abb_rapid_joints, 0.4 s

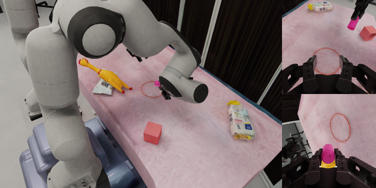R joints -6 9 1 -138 73 120 -82, 488 -123 172, 13 82 -55, -33 -49 -81, 26. L joints 1 9 0 -134 -70 127 75, 527 113 183, 16 -75 -64, -93 -32 15, 49. Camera -1 -704 843, 38 60 -70, 84 -54 0
T_ROB_R: MoveAbsJ [-5.6,8.6,0.6,-138.3,73.3,119.7,-81.9], vmax, fine, tool0;
T_ROB_R: g_MoveTo 25.5;
T_ROB_L: MoveAbsJ [0.6,8.8,-0.2,-133.6,-70.3,127.0,75.5], vmax, fine, tool0;
T_ROB_L: g_MoveTo 48.9;

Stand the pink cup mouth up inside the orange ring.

T_ROB_R: MoveAbsJ [-9.1,22.8,2.3,-128.3,80.8,100.2,-99.8], vmax, fine, tool0;
T_ROB_R: g_MoveTo 0.0;
T_ROB_L: MoveAbsJ [5.9,18.5,-0.9,-130.2,-81.3,107.4,96.6], vmax, fine, tool0;
T_ROB_L: g_MoveTo 56.8;
